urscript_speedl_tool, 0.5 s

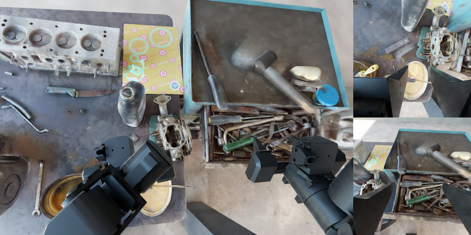R 282 410 64, -5 64 77, 100 -1 7, 86. L -32 509 16, 11 93 34, 96 -19 21, 34. Camera 696, 13 96 26, 99 -14 0

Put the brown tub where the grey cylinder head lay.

speedl(in_tool([0.000, 0.000, 0.000, 0.00, 0.00, 0.00]), a=5) # right
rq_move(0) # right
speedl(in_tool([-0.065, -0.091, 0.002, 0.13, -0.08, 0.74]), a=5) # left
rq_move(152) # left
